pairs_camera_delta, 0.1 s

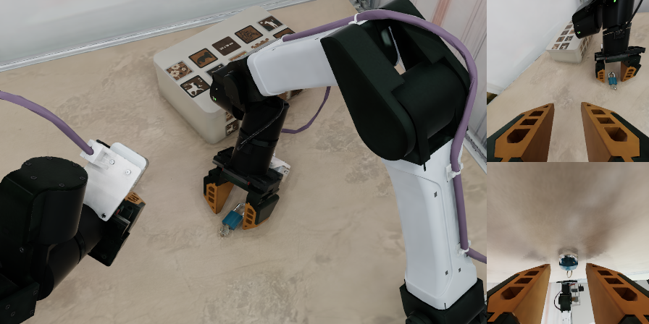R -16 81 792, -27 87 42, 81 44 -38, 45. L -160 37 644, 20 -34 92, 85 52 1, 34. Camera 697, -1 -60 -80

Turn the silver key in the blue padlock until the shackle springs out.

R: position x=+9 y=-44 z=-38 rotation rx=-0.1 ry=-0.1 rz=+0.0 grip=+1 | L: grip=+1
